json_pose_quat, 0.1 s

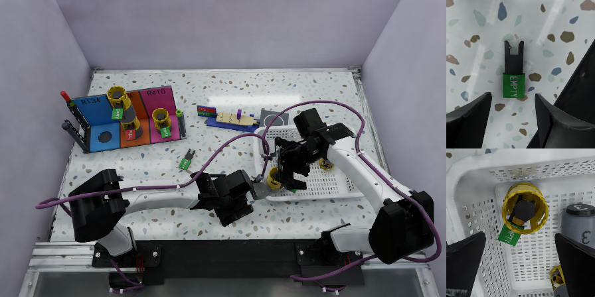R 218 -182 123, 4 47 -88, 100 -7 1, 83. L 123 -4 54, 16 -39 -91, -92 -38 0, 55. Camera -165 19 967, 49 -1 -87, -1 -100 0
{"right": {"position": [0.218, -0.182, 0.123], "rotation": [0.161, -0.708, -0.664, -0.178], "gripper": 0.083}, "left": {"position": [0.123, -0.004, 0.054], "rotation": [0.121, 0.812, -0.543, 0.178], "gripper": 0.055}}

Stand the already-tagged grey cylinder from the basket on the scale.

{"right": {"position": [0.218, -0.181, 0.123], "gripper": 0.085}, "left": {"position": [0.123, -0.004, 0.056], "rotation": [0.126, 0.813, -0.539, 0.181], "gripper": 0.056}}
